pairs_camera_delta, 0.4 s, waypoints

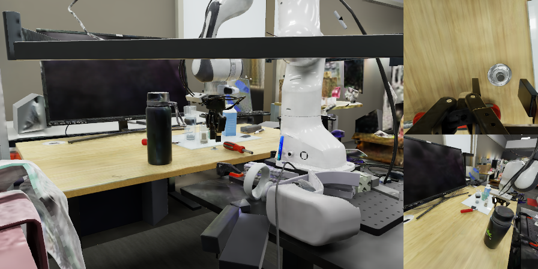R 52 14 1257, -1 98 18, -39 -17 91, 44. Camera 286, 0 -98 -18

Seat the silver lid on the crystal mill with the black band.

position x=-2 y=+27 z=+11 rotation rx=+0.4 ry=+0.1 rz=-0.7 grip=-18
